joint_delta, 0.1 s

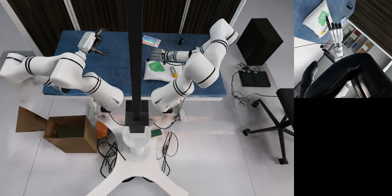R joints 60 -77 -3 -84 -98 40 -30, 415 -111 80, 15 -6 -99, 22 98 -3, 97, tips -23 72 138, -29 156 142, -33 83 89, -45 83 72, -61 80 64. L joints -15 -76 -7 -103 108 89 -3, 327 170 309, 27 -90 -33, 67 -7 74, 103, tips 5 68 142, 14 159 143, 23 84 90, 37 81 76, 53 79 68. Camera -391 -16 955, 51 -3 -86, 1 -100 4

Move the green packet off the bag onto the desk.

R529486441592369577598506i500500500
